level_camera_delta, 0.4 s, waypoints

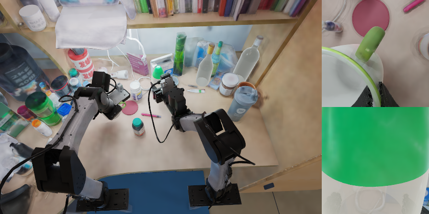R -20 721 559, -44 11 89, 89 0 45, 61. L -210 742 424, 8 94 33, 72 17 -67, 8. Camera 897, -1 86 51, 100 1 0

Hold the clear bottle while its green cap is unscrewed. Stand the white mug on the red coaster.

R500500500500500500480 L545519556493520501492
